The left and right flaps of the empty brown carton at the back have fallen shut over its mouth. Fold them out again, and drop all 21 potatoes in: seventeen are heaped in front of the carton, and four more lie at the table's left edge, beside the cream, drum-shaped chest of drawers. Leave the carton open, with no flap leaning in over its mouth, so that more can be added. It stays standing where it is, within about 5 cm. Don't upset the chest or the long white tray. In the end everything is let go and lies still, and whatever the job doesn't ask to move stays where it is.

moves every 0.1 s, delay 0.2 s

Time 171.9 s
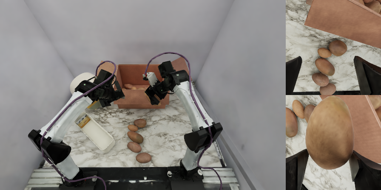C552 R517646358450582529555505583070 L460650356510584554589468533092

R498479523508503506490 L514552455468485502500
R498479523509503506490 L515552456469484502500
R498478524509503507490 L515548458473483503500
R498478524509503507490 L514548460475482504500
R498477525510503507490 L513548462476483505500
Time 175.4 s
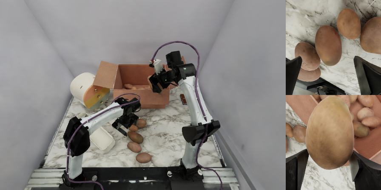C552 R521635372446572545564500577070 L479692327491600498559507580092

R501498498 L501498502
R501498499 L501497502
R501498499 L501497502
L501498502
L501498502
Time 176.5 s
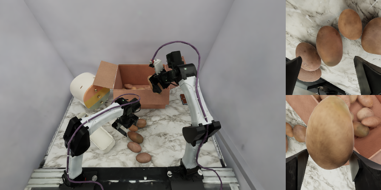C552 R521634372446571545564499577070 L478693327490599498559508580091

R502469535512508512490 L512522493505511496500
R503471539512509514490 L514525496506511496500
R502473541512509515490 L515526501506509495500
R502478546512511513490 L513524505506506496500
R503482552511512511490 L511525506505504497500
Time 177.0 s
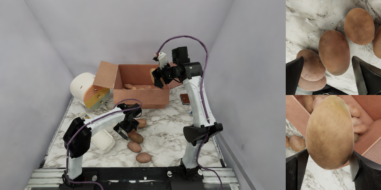C552 R523624377444561556569496572070 L479701322491600498564507576084

R502491557511513508490 L509523505504503498500
R502499563511514506490 L508523503503503499500
R501512562509514504490 L505522502
R499519559508514503490 L504521502
R496530552505512504490 L502519501
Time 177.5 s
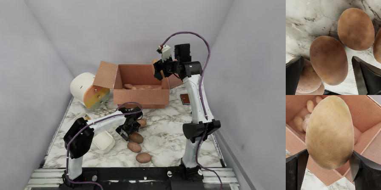C552 R524620390446549568576495564070 L482707323495600503567501575084

R494538547502510504490 L501517501
R491540540501508504490 L500516500500501502460
R489535535502506505490 L500515500500501502460
R488526530503505504490 L500513500499501502460
R488519526503504504490 L499512499499501503460
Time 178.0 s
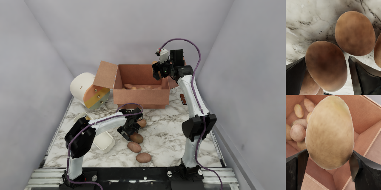C552 R524633401451549572582497557070 L483710323496600504567500574069

R490507518503503503523 L500501501499502502460
R492502512502502503523 L501490502500502501460
R492501499497500502522 L505479505501502498490
R493505483490498500500 L508467508502503495490
R490509471485497499500 L510455512504504493490
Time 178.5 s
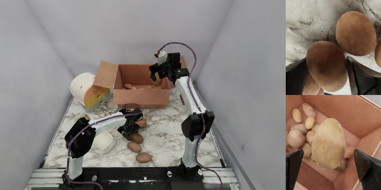C552 R522636405451545574582497557091 L483710323495600503567501574065

R488513463483497498500 L511445514506505491490
R488519462482497497500 L509442513507505491490
R489522461482498497500 L506438517508506490490
R491524462482499496500 L504438521508507490490
R492527463481500496500 L502439524509508490490
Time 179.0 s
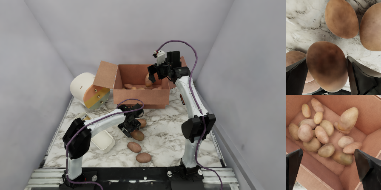C552 R519633397447550569580500560092 L485699326499600507569496572065

R494529471483501496500 L502453518507507492490
R495534471482501495500 L501453518508508492490
R496536469481502494500 L501451520509510492490
R495536466480502493500 L502446525511511491490
R493531460481501493500 L500442532513511490490
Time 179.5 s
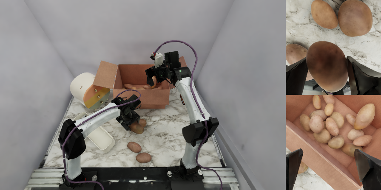C552 R516633387445555563577504564092 L484686332505599513573488567065

R493528455482501492500 L498444533514511491490
R497527463484502493500 L498457523511510493490
R498525463485503492500 L497459524511511494490
R499526463485503492500 L497460525512511495490
R499529467485503491500 L499461524512510494490
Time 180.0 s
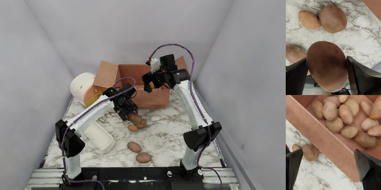C552 R511634375444562555574507567092 L482671342513596523577475558065

R498530462485502491500 L498464529514510494490
R497530459486502490500 L496471528513511496490
R496533453485502489500 L498473527512510496490
R495532451486501488500 L500473526512509496490
R495534452487501487500 L502478523511508496490
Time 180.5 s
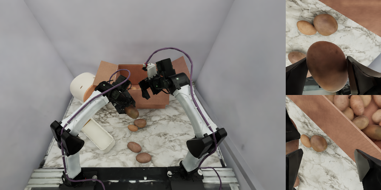C552 R507635362445567549572508569092 L479660349519593532582467548065

R496537454488501486500 L503482520510508496490
R496541456489501486500 L503483520509507496490
R496542458490500486500 L504481522510507495490
R495543461492500486500 L504479523511506495490
R493542465495500486500 L504479523512506495490
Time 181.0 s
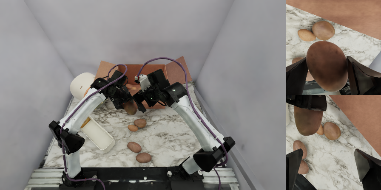C552 R501640343446573542567507574092 L477656354521590537584464540065

R491543468497500486500 L505478524512507495490
R491543471498499487500 L505477525513507494490
R492544473497499486500 L506475527514507493490
R493545475497499485500 L505476526514506494490
R494547475496498483500 L508477524513505494490
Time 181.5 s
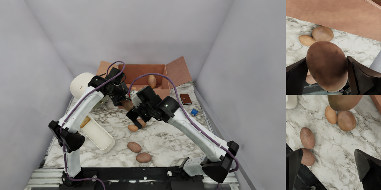C552 R496650327449579534559503581092 L475653357523589540586462534065

R495550475495498481500 L510478521512504493490
R497552476493497478500 L511480520511504493490
R498556477491496475500 L511483518510503494490
R499561479489496473500 L510483518510503494490
R502563479488496471500 L510483518510502494490
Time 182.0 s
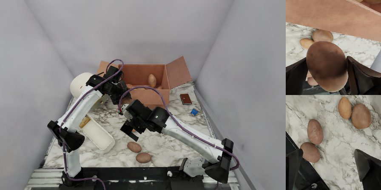C552 R489660316453584527549499587092 L474652359525587543587461530065

R506557481490497474500 L509484517509502494490
R507550484492498477500 L508487514507501495490
R508541487494499481500 L506492510505501497490
R510537489495500483500 L504497505
R510537491495501484500 L502501501
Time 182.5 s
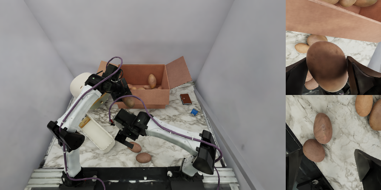C552 R484674309465592516541500591092 L476648363529583548586455525065

R509538491495501485500
R507539492496501485500
R507539492496501486500 L500501498
R508535493496502486500 L500501498
R509534493496502487500 L500502498
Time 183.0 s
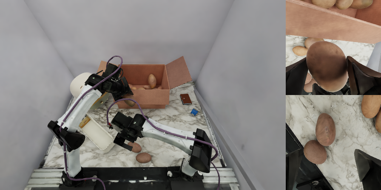C552 R482678308468594513538500592092 L476647364530581550585453524065

R509533493496502487500 L500501498
R510534492496502487500 L499501498
R510534491496502486500 L499501498
R510535491495502486500 L499501498
R510535491495502487500 L499502498
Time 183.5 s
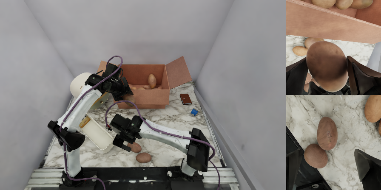C552 R481682307468594513537500593092 L476647364530581550585453524065

R511533491496502487500 L499501499
R513530491496502487500 L499501499
R513527492496502487500 L499501499
R514526493496502487500 L499501499
R515527493496502486500 L499501499
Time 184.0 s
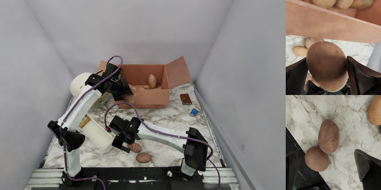C552 R479684306468594512537500593092 L476647364530581550585453524065

R515527493496502486500 L499501499
R515524493496502487500
R514517495497502490500
R511507498499502494500
R506501500501501497500
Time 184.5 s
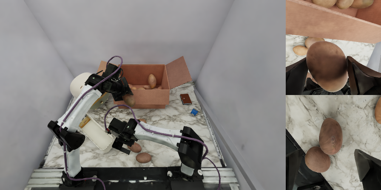C552 R481690305475597508537501593092 L476647364530582549585454524065

R503499502
R501499502
hold
hold
hold
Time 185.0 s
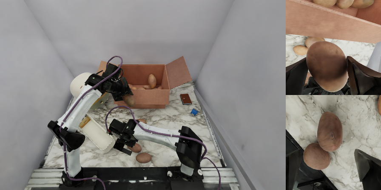C552 R483691304480598508539500592092 L476647364530582549585454524065

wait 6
R499509501500500501491 L500490505502499496490
R499519501500500501491 L500479510504499493490
R500532501500500501493 L502466517509500489490
R500540502 L504455523513502486490
R498540504 L504455524516504487490
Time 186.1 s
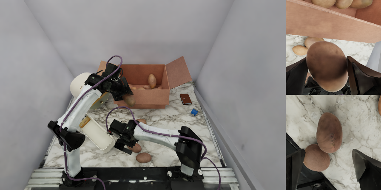C552 R484693304480598509539500592084 L476646364532581550585452524065

R496538505 L507457525518506487490
R495530506501500503500 L509461527520508489490
R495526506501500504500 L509461529522509490490
R495519506501500504500 L509460536525510489490
R497516505501499503500 L510459542527510489490
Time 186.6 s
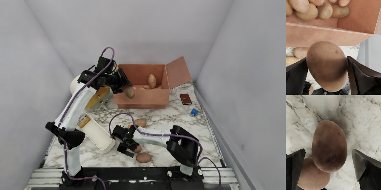C552 R485707303482598508539500592083 L476634371542569559579440514065

R497511504 L508463548528509490490
R498508504 L506470551528508492490
R500507503500500501460 L502471552528506495490
R501507503499500500460 L498468551529504496490
R502505502499500500460 L494466550530502497490
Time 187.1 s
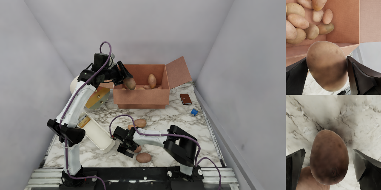C552 R484711304479597509538499592077 L477629385552551569574433494065

R502504502499500500460 L491464548531500498490
R500495502499500500460 L492470546530499501490
R499486503500501500460 L494477546529499504490
R497473504500503500490 L501493540524498507490
R495462505501505501490 L505504534519497510490
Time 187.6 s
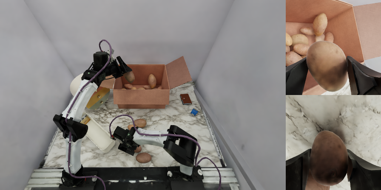C552 R484711304479597509538499592058 L475628401552535578574437479065

R493450513503508503490 L508507523515496510490
R496444516504510504490 L509506517513496509490
R501445517503510503490 L512502511512498507490
R504444521504510505490 L513502509511498506490
R508444528504511506490 L511504509510498506490
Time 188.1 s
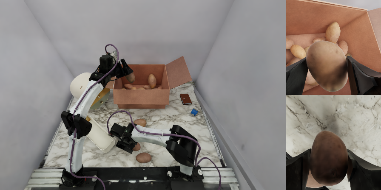C552 R482701305482598510542498591058 L476638410546534582582449475065

R510444532504512507490 L508505509509497506490
R508454525504509506490 L505499509509498504490
R508455525504508507490 L504497509508498503490
R510454525504508508490 L505496509508498503490
R510455525504507508490 L505496509508498502490
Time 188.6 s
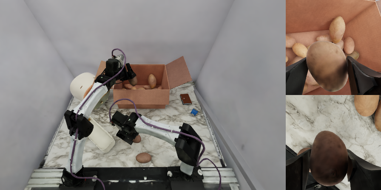C552 R484688314480597514551498586058 L480645409544537581586456473065

R510449530506507510490 L503492505507499502529
R512447531506507511490 L500487501507500502529
R509454523506504510490 L498484501507500501527
R510453524506504510490 L493484493504500503500
R511451524506504510490 L489483485502501505500
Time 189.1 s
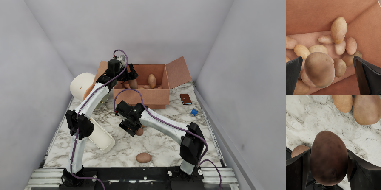C552 R489678324478596519560498580058 L481646410543537582587459472091

R512447529507504511490 L485480479501501506500
R512444532508505512490 L482477472500503507500
R513444532509505512490 L481478469499504508500
R512445530509504512490 L481484467498505510500
R507456520507502510490 L485492474497504508500
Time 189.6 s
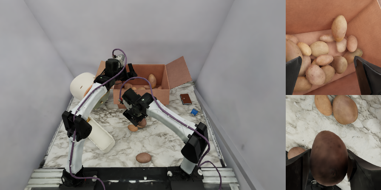C552 R493666334474593527566497575058 L479642406543537582588463470092

R507458521507502510490 L483502473495505510500
R506458523507502509490 L481507471494506512500
R505456527508503510490 L479510468493507513500
R504455534509504511490 L476505462493510515500
R504459536509504510490 L475499457494512516500
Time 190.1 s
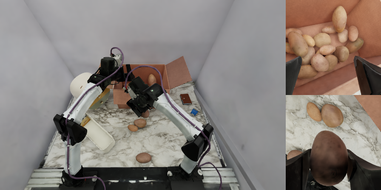C552 R497653342468588535571498570058 L475638397544543579589471466092

R502469527506502508490 L480499463495510513500
R502470529508503509490 L480501462495511513500
R504470530508503509490 L480505460494513514500
R507468535509505510490 L479510455493516516500
R509468540510506511490 L477512450493518517500
